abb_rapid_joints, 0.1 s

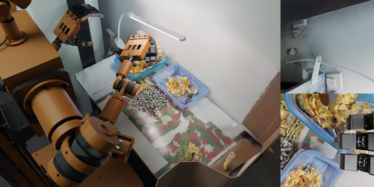R joints 125 -112 -118 -50 14 -4 -35, 537 129 112, 9 -15 -99, -95 30 -13, 34, tips -131 -55 130, -144 -102 125, -109 -120 125, -87 -146 113. L joints -58 -107 -122 102 -158 -72 -25, 406 434 164, 57 2 -82, 54 75 39, 121, tips -132 38 143, -217 178 106, -192 209 104, -161 233 94. Camera -44 -709 1049, 37 53 -76, 82 -58 0
T_ROB_R: MoveAbsJ [125.0,-112.4,-117.7,-49.8,14.0,-4.0,-35.1], vmax, fine, tool0;
T_ROB_R: g_MoveTo 33.6;
T_ROB_R: Set_thumb [-131.1,-54.6,130.2];
T_ROB_R: Set_index [-144.5,-102.2,124.7];
T_ROB_R: Set_middle [-108.6,-120.0,125.4];
T_ROB_R: Set_ring [-87.1,-145.8,113.0];
T_ROB_L: MoveAbsJ [-57.7,-106.6,-121.9,101.9,-157.5,-71.9,-25.4], vmax, fine, tool0;
T_ROB_L: g_MoveTo 121.0;
T_ROB_L: Set_thumb [-131.5,38.1,142.9];
T_ROB_L: Set_index [-217.2,178.4,105.8];
T_ROB_L: Set_middle [-192.2,209.3,103.9];
T_ROB_L: Set_ring [-161.2,232.6,93.5];

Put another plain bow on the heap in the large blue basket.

T_ROB_R: MoveAbsJ [125.2,-112.7,-117.9,-49.0,18.1,-4.5,-38.2], vmax, fine, tool0;
T_ROB_R: g_MoveTo 32.7;
T_ROB_R: Set_thumb [-130.9,-54.6,130.3];
T_ROB_R: Set_index [-144.7,-102.4,124.9];
T_ROB_R: Set_ring [-87.0,-145.6,112.9];
T_ROB_L: MoveAbsJ [-58.0,-106.3,-122.0,101.3,-157.7,-72.1,-25.4], vmax, fine, tool0;
T_ROB_L: Set_thumb [-131.4,37.5,143.2];
T_ROB_L: Set_index [-216.6,178.0,106.4];
T_ROB_L: Set_middle [-191.5,208.8,104.7];
T_ROB_L: Set_ring [-160.4,231.9,94.4];
